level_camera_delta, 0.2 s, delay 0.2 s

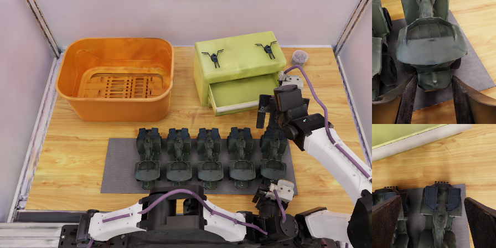R 267 823 503, 7 70 71, 99 1 -11, 81. L 251 928 331, 29 16 94, 96 2 -29, 44. Camera 969, -1 86 51, 100 1 0

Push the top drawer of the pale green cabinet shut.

R481482538526470499455 L496495496501499500520
